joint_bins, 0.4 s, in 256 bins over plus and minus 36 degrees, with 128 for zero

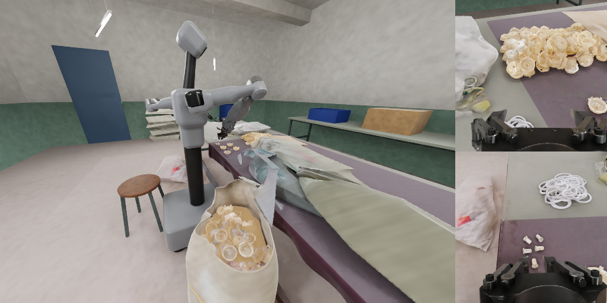R joints -139 -72 76 119 86 -2 10, 282 178 71, 2 74 -67, 100 -2 1, 20. L joints 136 -50 -109 -124 -56 33 49, 297 425 228, 72 -36 -59, -42 -91 4, 88. Camera -176 -1035 471, 38 85 -37, 91 -40 1

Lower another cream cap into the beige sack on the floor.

144 119 130 128 151 95 124 61 128 128 128 128 128 128 128 255
